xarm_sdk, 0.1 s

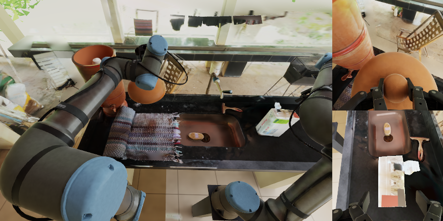R 454 -769 275, -2 47 -88, 100 -6 -6, 88. L 555 144 391, 50 28 -82, 48 -88 -1, 44. Camera -97 21 894, 63 0 -78, 2 -100 2
right.set_servo_cartesian([454.3, -768.7, 275.0, -176.2, -27.5, 84.7])
right.set_gripper_position(849)
left.set_servo_cartesian([555.2, 144.5, 391.4, -179.2, -35.0, 28.4])
left.set_gripper_position(427)

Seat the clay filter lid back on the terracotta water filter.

right.set_gripper_position(850)
left.set_servo_cartesian([550.9, 172.8, 502.3, -179.4, -35.0, 28.3])
left.set_gripper_position(35)
